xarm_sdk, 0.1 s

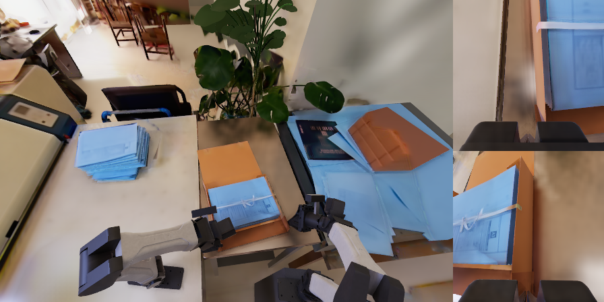R 229 -239 39, 46 57 -68, 30 -82 -49, 1. L 111 77 38, 30 0 -96, 27 -96 8, 1. Camera -52 23 865, 62 4 -79, 8 -100 2
right.set_servo_cartesian([229.3, -238.5, 39.2, -144.2, -33.5, -1.6])
right.set_gripper_position(11)
left.set_servo_cartesian([110.9, 77.0, 38.4, 175.2, -16.6, 17.3])
left.set_gripper_position(9)

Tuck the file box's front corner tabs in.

right.set_servo_cartesian([224.0, -218.9, 43.6, -144.5, -33.8, -2.3])
right.set_gripper_position(15)
left.set_servo_cartesian([127.3, 49.2, 49.4, 171.9, -18.1, 19.4])
left.set_gripper_position(23)
